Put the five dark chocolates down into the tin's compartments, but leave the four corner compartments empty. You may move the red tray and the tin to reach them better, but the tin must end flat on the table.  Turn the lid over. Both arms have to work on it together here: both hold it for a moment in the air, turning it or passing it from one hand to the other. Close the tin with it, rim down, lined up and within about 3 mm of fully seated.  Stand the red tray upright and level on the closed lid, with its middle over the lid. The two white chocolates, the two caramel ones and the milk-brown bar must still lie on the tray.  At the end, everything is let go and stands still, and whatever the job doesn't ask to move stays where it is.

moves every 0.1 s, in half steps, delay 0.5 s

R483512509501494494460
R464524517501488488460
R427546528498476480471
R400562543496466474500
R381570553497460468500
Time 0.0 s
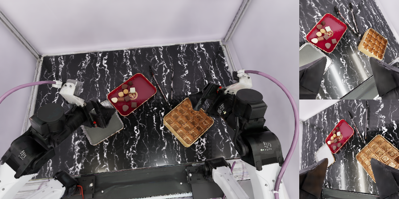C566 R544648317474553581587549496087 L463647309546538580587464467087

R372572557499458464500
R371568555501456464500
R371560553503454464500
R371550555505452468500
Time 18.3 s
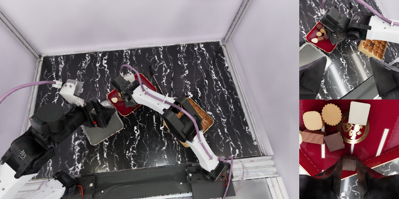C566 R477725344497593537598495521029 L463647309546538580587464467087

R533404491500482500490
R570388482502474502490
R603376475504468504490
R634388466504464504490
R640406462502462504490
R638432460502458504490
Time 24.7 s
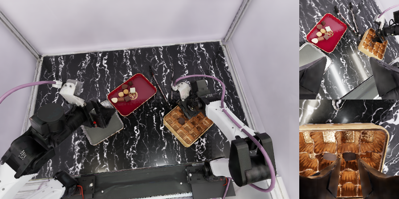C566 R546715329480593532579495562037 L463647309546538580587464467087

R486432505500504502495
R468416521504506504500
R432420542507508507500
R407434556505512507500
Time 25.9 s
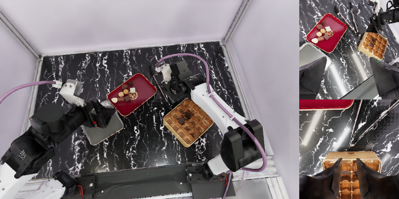C566 R520698345475590536580497561030 L463647309546538580587464467087

R377524597513512507500
R381532596513512507500
R398548581511512507500
R416562567508510505500
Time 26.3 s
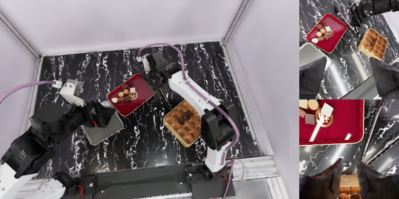C566 R499699358474588540581497558030 L463647309546538580587464467087

R454566540504508502500
R482556526504508500500
R501530512504506500500
R503506514508506501500
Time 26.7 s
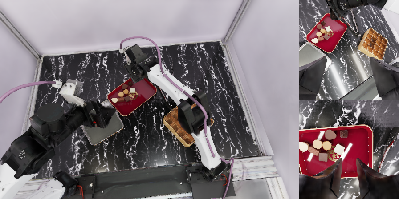C566 R477705374470583547583498556030 L463647309546538580587464467087

R503498514508504501500
R503496512508504501500
R503496510506502501500
R503496510506502501500
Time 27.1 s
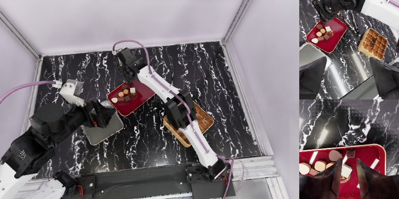C566 R471715377471584547584499554030 L463647309546538580587464467087

R503494508
R503492506
R504490504
R502488502
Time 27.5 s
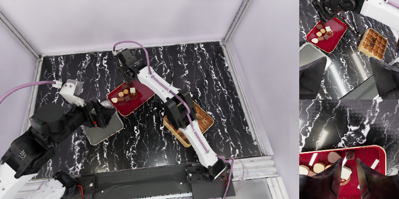C566 R471716378471583548585498553030 L463647309546538580587464467087

R500482504
R500482504
R500482502
R500482502
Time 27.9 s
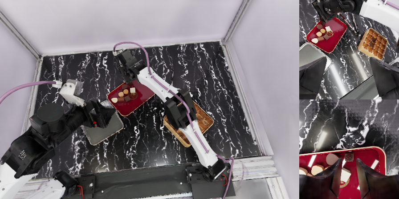C566 R471717378472583549585497553030 L463647309546538580587464467087

R500484502
R500486502
R500494502
hold
hold
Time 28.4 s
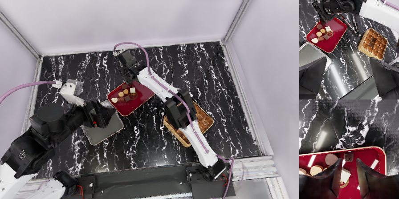C566 R471717378472582549585497553030 L463647309546538580587464467087

hold
R500508502500496500500
R498514502500492500500
R496520502500486500500
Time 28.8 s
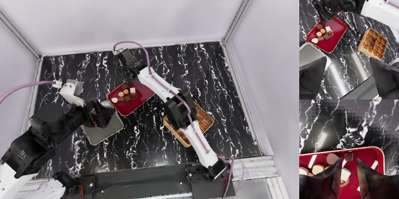C566 R471715378471582550585497553030 L463647309546538580587464467087

R494522499500486502500
R494528497498488502500
R498536496496490500500
R500534498498492500500
R500536498498494500500
R502542496
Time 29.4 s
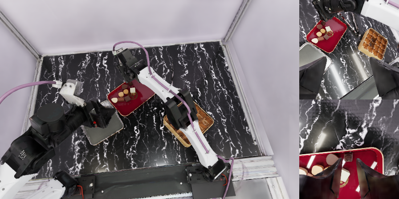C566 R470715379470581551583496555030 L463647309546538580587464467087

R500536496
R498534498
R500536498
R500536496
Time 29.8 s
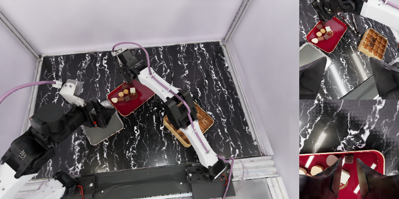C566 R470717379468581550582496558030 L463647309546538580587464467087

R503540494
R503542494494498499500
R503540494494498499500
R503534494494498499500
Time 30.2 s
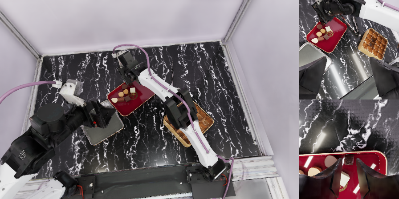C566 R470719379468580550581496558030 L463647309546538580587464467087

R503534494494498499500
R503534494494498497500
R503534492494498497500
R503534492494498497500
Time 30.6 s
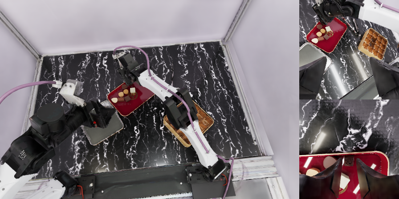C566 R470721379468580550581496558030 L463647309546538580587464467087

R503534492494498497500
R505534494494498497500
R503530494494498497500
R502526496
R502524498
R502522498
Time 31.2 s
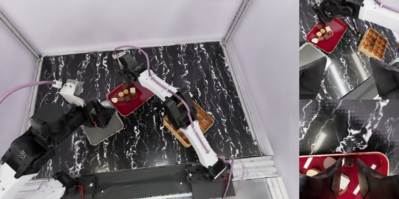C566 R470721379468580550581496558030 L463647309546538580587464467087

R502516498
R502504500
R500494502
R500492502
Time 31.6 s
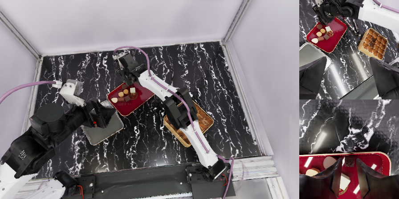C566 R470723378467581549581497559030 L463647309546538580587464467087

R500492502
R500492500
R500492500
R498492500
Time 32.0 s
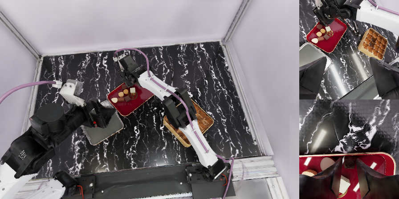C566 R471726378468582547581497559030 L463647309546538580587464467087

R498492500
R500492500
R500492500
R498492500
R500492500
R500494500
R500494500502500502479
R500494500502500502479
R500494500500500502485
R498492500500500500489
R500492500500500500489
R500492502500500500489
R500468500
R500444500
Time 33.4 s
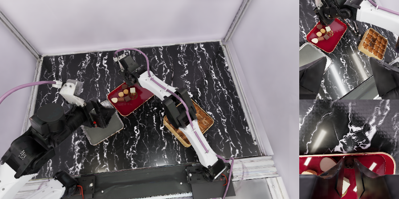C566 R471726378468582548581497559021 L463647309546538580587464467087

R517416486
R535392473504498502490
R569386446
R593388428506496503490
R610410416506496503490
R612430414506496503490
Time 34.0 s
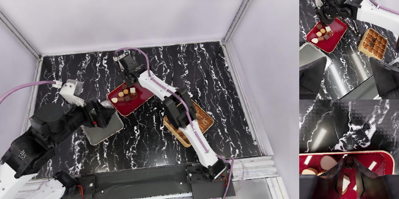C566 R471723378469583547581497559021 L463647309546538580587464467087

R610454412506494503490
R610468412504494502490
R613480410504492502490
R613484410504492502490
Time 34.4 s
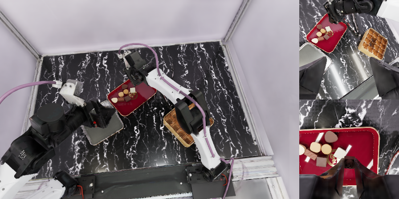C566 R485706366469583547581497559021 L463647309546538580587464467087

R613496410504492502490
R611506408504492502490
R595530422502494500490
R578548435502494500490
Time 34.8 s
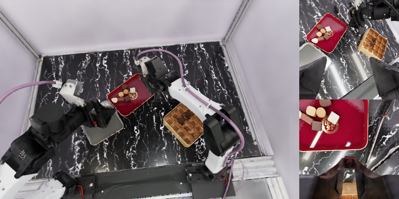C566 R505698350468582547580497560021 L463647309546538580587464467087

R544562460498494500490
R520572478496494500490
R500550496498494500490
R493530505
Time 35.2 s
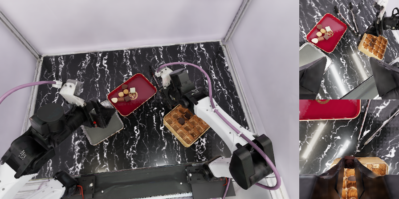C566 R525696335467580550580496559021 L463647309546538580587464467087

R491516509
R493514509
R493516505
R496518502
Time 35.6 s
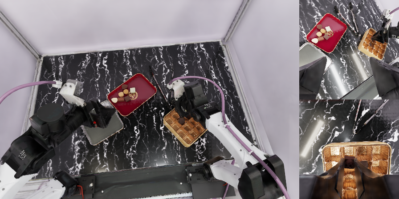C566 R532704328467581549580497560021 L463647309546538580587464467087

R498518498
R500510496
R500504498
hold
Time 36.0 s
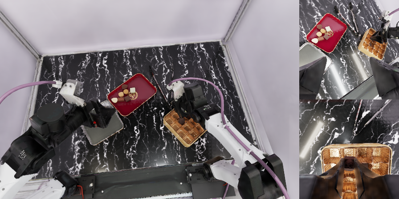C566 R532704330466579550579496561021 L463647309546538580587464467087

hold
R500512502
R498526504502500498490
R498536504
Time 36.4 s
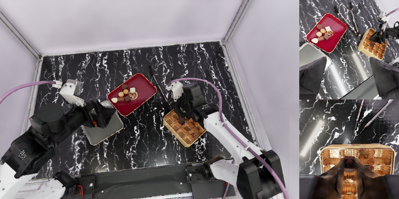C566 R531706329466581548579497561021 L463647309546538580587464467087

R500540502
R502534504502502498490
R502530504502502498490
R501520506
R501510506
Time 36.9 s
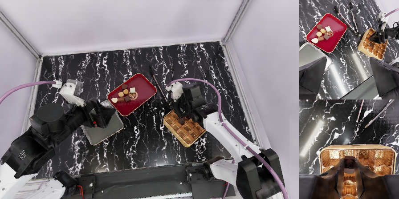C566 R531709329466581548579497561021 L463647309546538580587464467087

R501500506
R501496506
R502498502
hold
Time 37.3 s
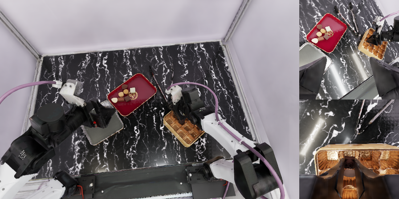C566 R532715329466582547579497561021 L463647309546538580587464467087

hold
hold
hold
hold
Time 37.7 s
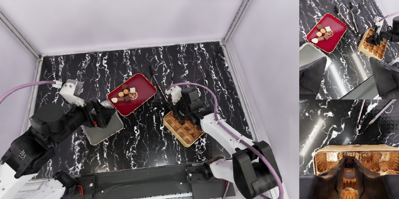C566 R532715329466581548579497561021 L463647309546538580587464467087

R500500500500500502514
R500498500500500502506
R500498500500500502505
hold
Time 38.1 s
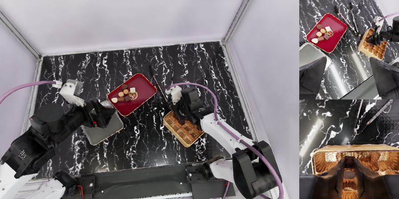C566 R532715329468581548579496561021 L463647309546538580587464467087

hold
hold
hold
R501480494496500500522
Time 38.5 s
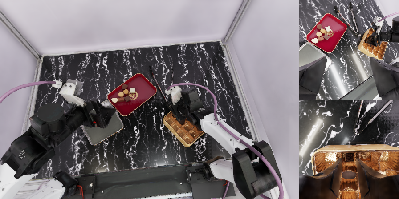C566 R532715329468581548579496561027 L463647309546538580587464467087

R503460488494500499522
R490436501496502500516
R474414520500506500500
R440414547500510502500
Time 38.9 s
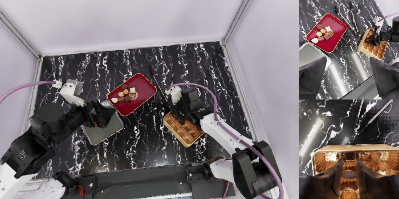C566 R532715329467581548579496561027 L463647309546538580587464467087

R413430556498512500500
R394460567492514497500
R387482570490514495500
R387492574490516495500
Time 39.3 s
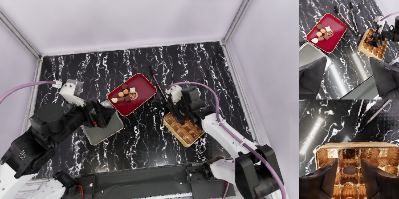C566 R531709330467581548580496561049 L463647309546538580587464467087

R385494578494518495500
R382500580496518496500
R383506578496516496500
R385518576495514493500
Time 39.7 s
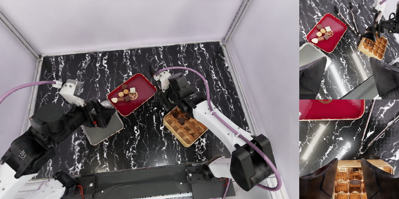C566 R514699340465580549580498560049 L463647309546538580587464467087

R387526574495514493500
R391538571497510492500
R398546565497508492500
R415560555497506492500
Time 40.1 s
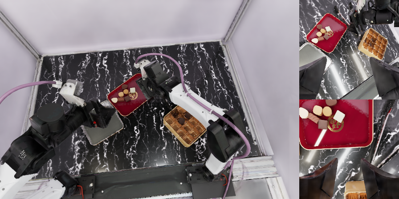C566 R493698353467580549582499557049 L463647309546538580587464467087

R430568546497506494500
R464570523497506492500
R485564509497506492500
R500540498499506494500
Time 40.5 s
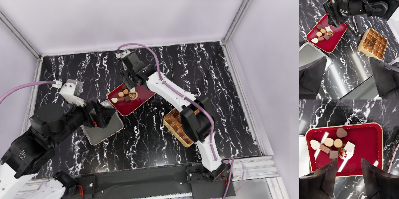C566 R473702366467580550583499555049 L463647309546538580587464467087

R500520500500506496500
R500518500502504496500
R498512502502504496500
R498512500502504496500
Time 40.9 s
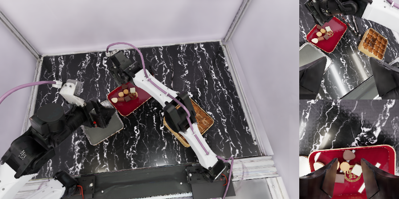C566 R464712372469581549584499555049 L463647309546538580587464467087

R498508500502504496500
R498508500
R498508500
R500508502
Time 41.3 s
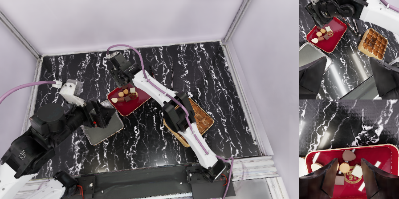C566 R464714372469582549584499554049 L463647309546538580587464467087

R502508502
R502508502
hold
hold
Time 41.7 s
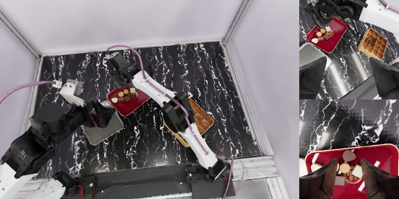C566 R464714371471581550585498553049 L463647309546538580587464467087

hold
hold
R498514502
R496528504502500502500
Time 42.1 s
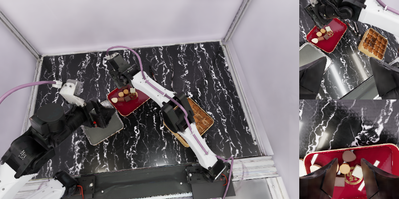C566 R464715372471582550585497553049 L463647309546538580587464467087

R496542504
R500552500
R500548498498500500500
R500542500
R500526500
R500516500
R500506500
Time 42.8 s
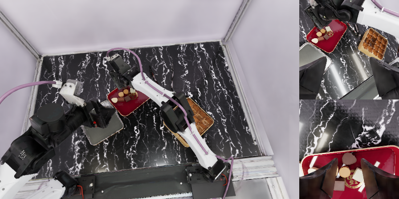C566 R464720372471581550585497553049 L463647309546538580587464467087

hold
hold
R502504498
R502504498
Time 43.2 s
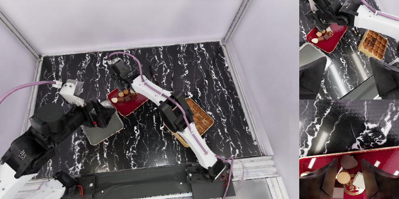C566 R464725371472582550585497553049 L463647309546538580587464467087

R502504498
hold
hold
R500502498498500498465
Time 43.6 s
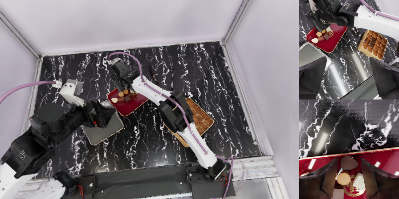C566 R463725372471581551585498553049 L463647309546538580587464467087

R500502498500500498465
R500500498500500500475
R500500498500500500482
R500500498500500500482
R500500498500500500482
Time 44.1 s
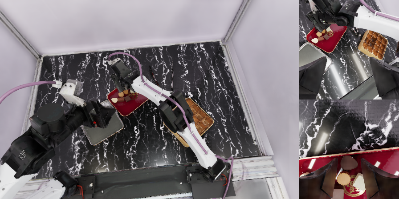C566 R464725372471581550585497553039 L463647309546538580587464467087

R502478498498500498490
R502456496
R519428490498498498490
R533402485502496500490
R569386470504494502490
R594360456508490505490
R617350452511490509490
